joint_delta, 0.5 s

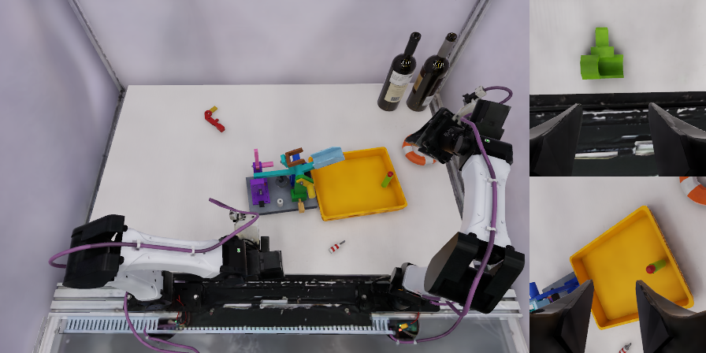R joints -23 75 68 -39 -25 20, 341 -353 230, 74 15 -66, -30 -80 -52, 41. L joints -85 81 45 -48 -30 -83, 76 78 62, 50 -5 -86, -1 -100 5, 58. Camera -170 12 970, 49 3 -87, 1 -100 -3

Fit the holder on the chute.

R500492502501511509501 L502510494493468495501
